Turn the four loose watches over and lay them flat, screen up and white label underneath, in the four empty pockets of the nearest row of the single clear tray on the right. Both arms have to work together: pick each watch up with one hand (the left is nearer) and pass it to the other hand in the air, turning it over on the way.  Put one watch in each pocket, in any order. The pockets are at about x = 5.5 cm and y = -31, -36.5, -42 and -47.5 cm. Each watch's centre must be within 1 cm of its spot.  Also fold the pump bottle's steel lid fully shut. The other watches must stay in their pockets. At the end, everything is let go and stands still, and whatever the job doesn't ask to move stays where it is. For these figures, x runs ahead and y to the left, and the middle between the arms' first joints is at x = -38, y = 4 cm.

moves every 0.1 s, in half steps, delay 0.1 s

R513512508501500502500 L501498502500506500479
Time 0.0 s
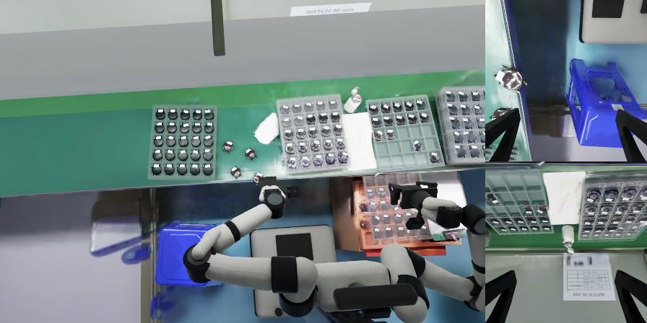C576 R633760292496581558400500494089e677757208 L525811288501600498506498400089e473722233

R526524517503500503500 L495500504500510500479
R550552539507500510500 L490500516501522502488
R568568556512500517500 L486504521501530502500
R568578575515502522500 L481510531501534502500e508480506
R559572588521504525500 L482514537501536502500e509484510
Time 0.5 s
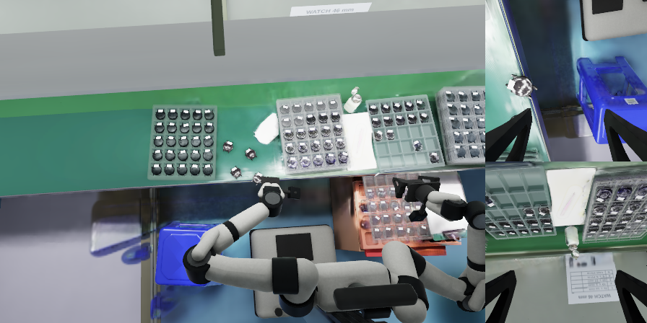C576 R643773301490578561401492494089e674766207 L525811291501600499488499401067e473721233

R535564602524508528500 L481516546503536501500
R519558614527512531500e451570537 L489516550502538499500
R491548624525518532500e485524519 L484526549500536500500
R484554622520522523500 L482534548501536502500
R455552617511526522500 L486542542500536500500
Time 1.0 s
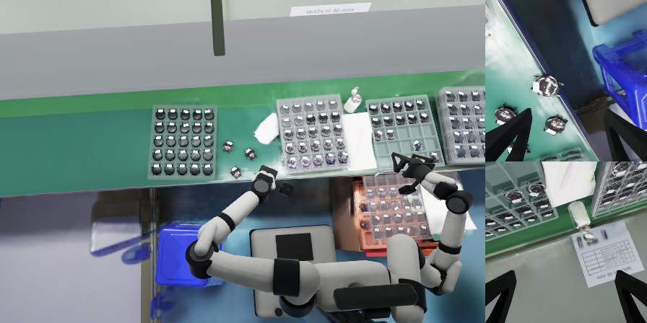C576 R648791328480562576405468501089e662786217 L520815302500600500457500410067e475721237

R452530620512532517500 L488546542500536500500
R440518622506540513500 L488550535500528500500
R437516619501546508500 L494552527497520499500
R430506617497550505500e435514605 L501546516499510498500
R427502615495554504500e417504615 L502538514
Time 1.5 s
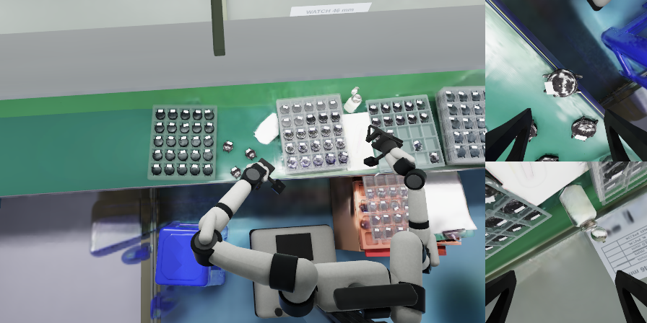C576 R633802356498558581415457529089e652791234 L517826311499600500437499423067e477729244

R430502610489556499500 L502528506
R431500606485556499500 L504520505
R443498592487550498500 L499510503
R453498578489542497500 L499506503
R471508562493524498500 L501504502
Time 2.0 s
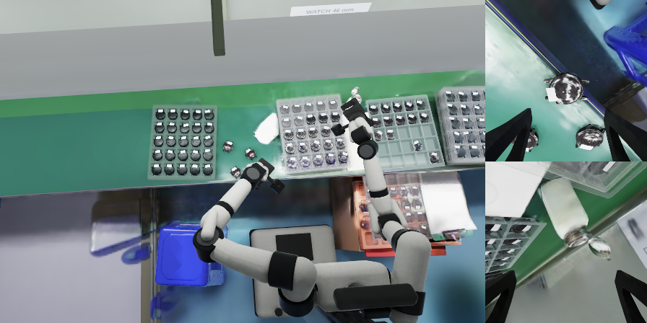C576 R619807380534567566438463570089e630788260 L517830312499600500436500423067e478732246

R483514552496508499500 L501504502
R496508535e500460534 L501504502
R505506522e513470521
R506498511
R504494507
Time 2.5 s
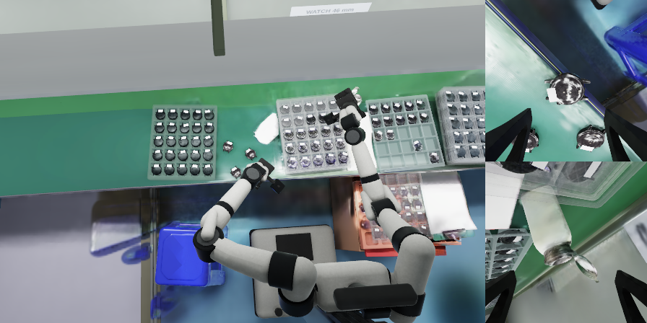C576 R616811389539569560444466575089e622778271 L517830312500600500436500423067e478732246

R499496503
hold
hold
hold
hold
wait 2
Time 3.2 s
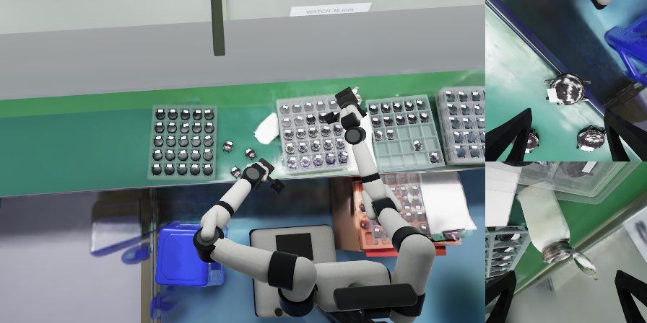C576 R616811390539569561443466575089e622777272 L517830312500600500436500423067e478733246

hold
R504508507 L500510500
R509514516 L500520500
R517524526 L500536500
R524526534 L502546499
R524518534 L503546497
R520514529e481432540 L505538496
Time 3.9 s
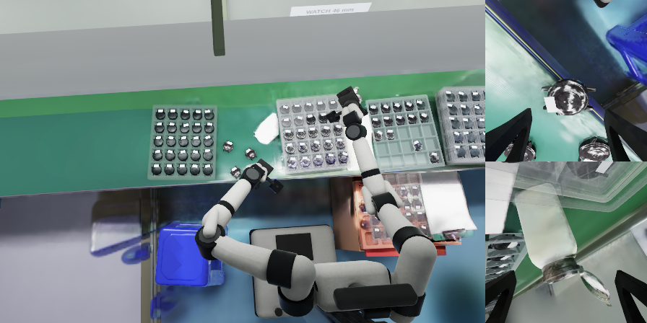C576 R621818394540569560443467575089e620772276 L517837313500600501436500423067e479737247

R511506522e483438533 L504524499
R507498515 L502516499
R499492511 L503506501
R495496506
R494496502
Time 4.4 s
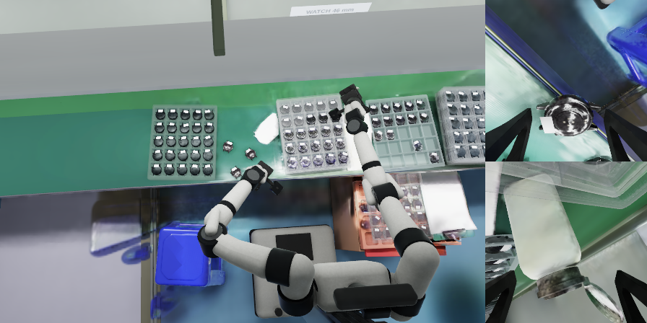C576 R624820398540569560443467575089e617761282 L517842313500600500436500423067e480740248

R496496501
R498496501
hold
hold
hold
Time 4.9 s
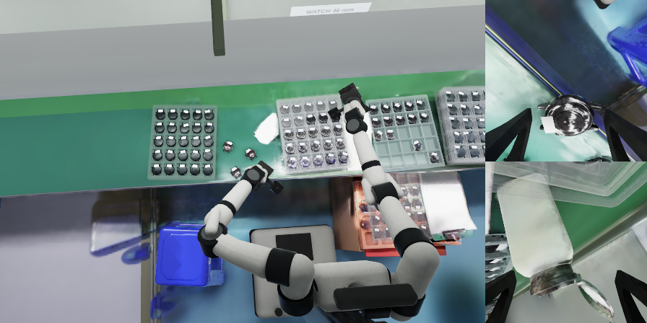C576 R623819399539568561443466575089e617761282 L518842313500600500436500423067e480740248

hold
hold
R502498493
R505496488
R514498483
